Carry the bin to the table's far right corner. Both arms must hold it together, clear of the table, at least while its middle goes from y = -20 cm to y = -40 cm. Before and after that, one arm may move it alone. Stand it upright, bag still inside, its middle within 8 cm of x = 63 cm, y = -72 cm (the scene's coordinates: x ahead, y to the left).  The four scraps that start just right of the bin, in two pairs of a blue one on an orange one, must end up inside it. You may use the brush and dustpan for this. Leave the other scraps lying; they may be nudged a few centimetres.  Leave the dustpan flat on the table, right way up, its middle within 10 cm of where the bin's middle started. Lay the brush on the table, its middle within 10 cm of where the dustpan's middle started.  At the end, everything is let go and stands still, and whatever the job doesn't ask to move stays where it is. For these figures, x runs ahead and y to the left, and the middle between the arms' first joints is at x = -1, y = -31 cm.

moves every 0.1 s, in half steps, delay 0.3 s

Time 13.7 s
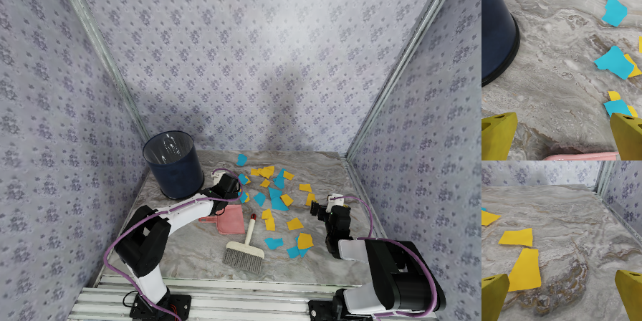C547 R594690360524539589597493477093 L477687376491571570599496516081

L546530505481486507500
L535528499483488508500
L513520494487490508500
L507518493489490508500
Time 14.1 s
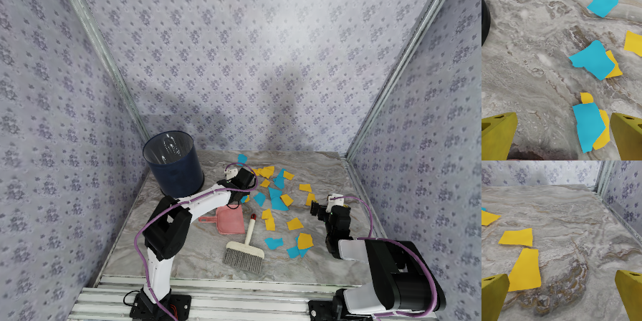C547 R594690360524539589597493477093 L491691381489577563597495522081

L509516493489492508500
L516516498491494507500
L515518494491496507500
L511518493489496508500
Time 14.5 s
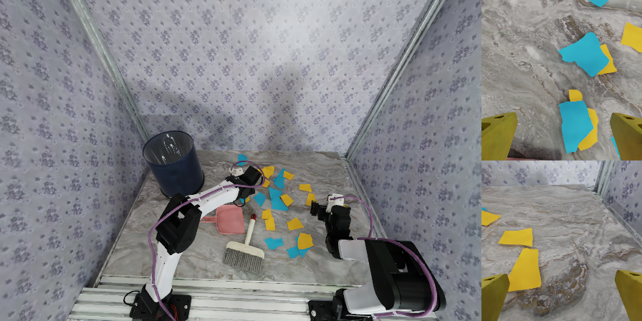C547 R594690360524539589597493477093 L495693382487579559596496526081

L511516493491496507500
L513516496491496507500
L511520492489496507500
L509518491491496507500
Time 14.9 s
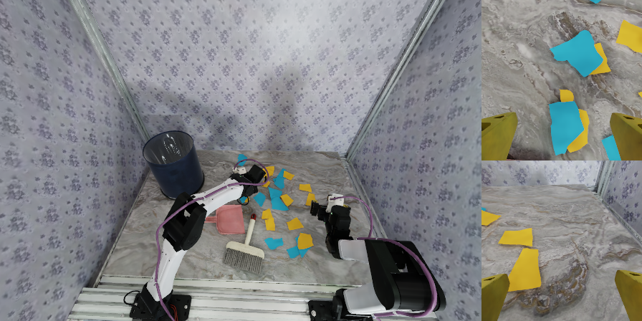C547 R594690360524539589597493477093 L497694383486580558596497527081

L502516488491498507500
L498514486493498507500
L498512488493500507500
L499510490495500505500
